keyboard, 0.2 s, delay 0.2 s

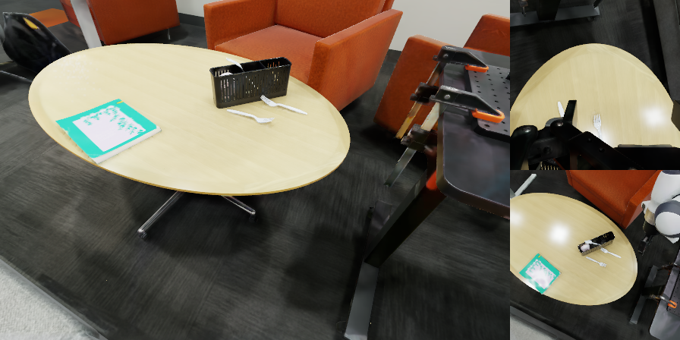R 218 35 625, 1 92 -39, -62 -30 -73, 88. Camera 442, 2 72 69, 100 -2 0

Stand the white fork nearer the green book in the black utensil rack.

> a41 f54 w7 i3 e2
